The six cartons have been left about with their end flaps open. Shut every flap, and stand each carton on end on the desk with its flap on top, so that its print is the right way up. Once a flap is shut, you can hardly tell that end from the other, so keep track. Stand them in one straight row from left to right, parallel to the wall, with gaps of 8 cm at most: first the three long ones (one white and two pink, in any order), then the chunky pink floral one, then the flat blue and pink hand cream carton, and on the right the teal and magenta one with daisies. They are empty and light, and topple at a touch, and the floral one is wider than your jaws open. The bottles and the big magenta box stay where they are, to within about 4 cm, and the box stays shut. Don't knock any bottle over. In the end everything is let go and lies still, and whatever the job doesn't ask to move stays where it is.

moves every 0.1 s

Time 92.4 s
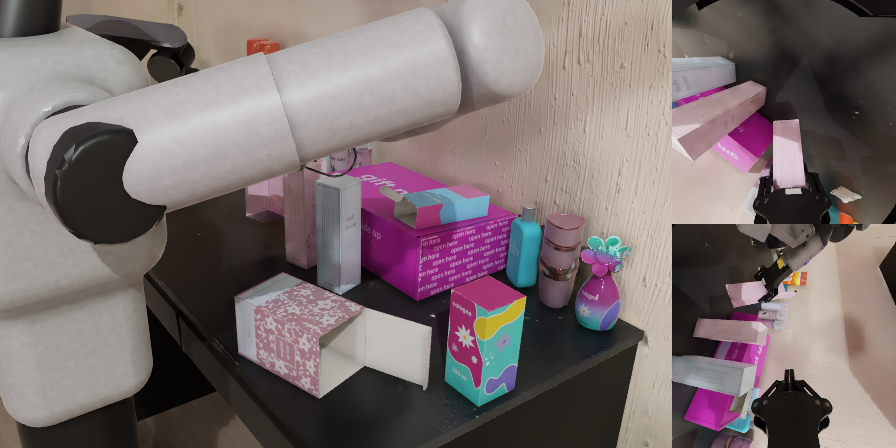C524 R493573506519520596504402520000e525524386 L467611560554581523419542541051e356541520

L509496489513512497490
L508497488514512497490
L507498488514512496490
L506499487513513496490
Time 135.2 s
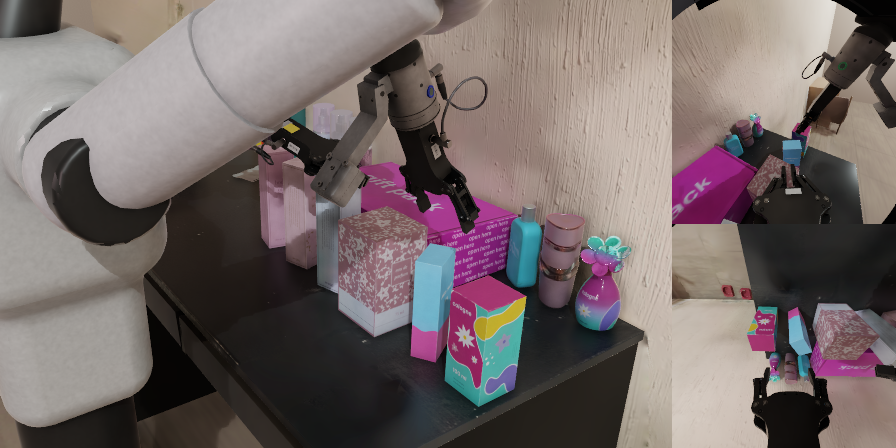C524 R534586447535591524444500583070e515501355 L510582474582541460456500410019e380570524

L501483501500500499540
L501486501501500499540
L500489500501500500529
L500490499500500500515
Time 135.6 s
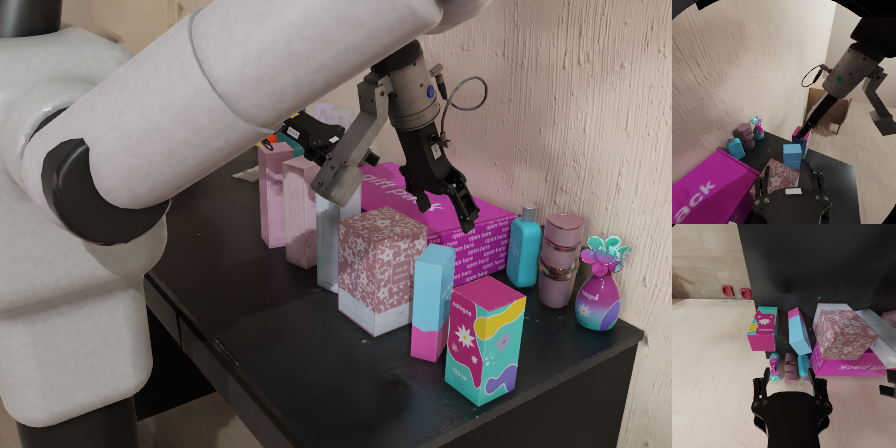C524 R534586447535591524444500583070e515501355 L510578474582541460456500410068e381569525

L501491500
L501492500
L500492500
L500492500
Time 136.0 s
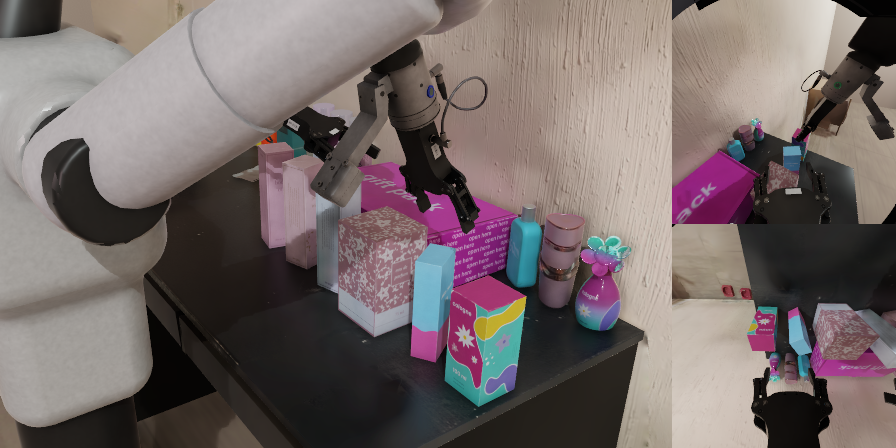C524 R534586447535591524444500583070e515501355 L510575474582541460456500410069e382569525

L500495500e502504499
L501497500e502505498
hold
hold
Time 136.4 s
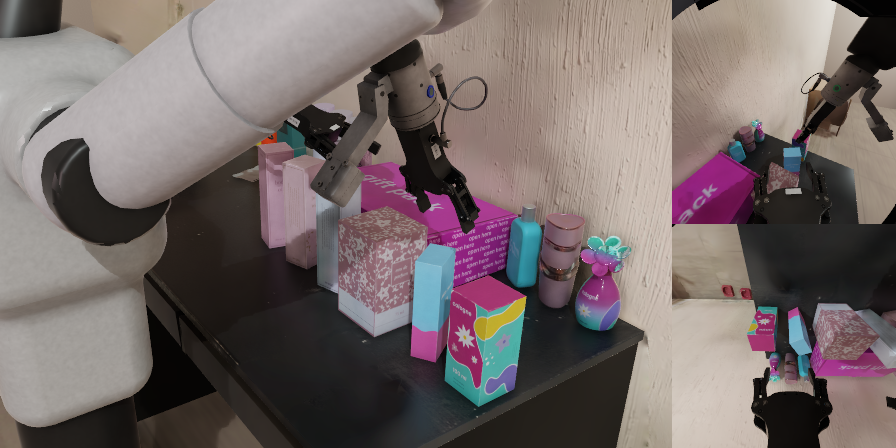C524 R534586447535591524444500583070e515501355 L511574474582541460456500410069e383570525

hold
hold
hold
hold
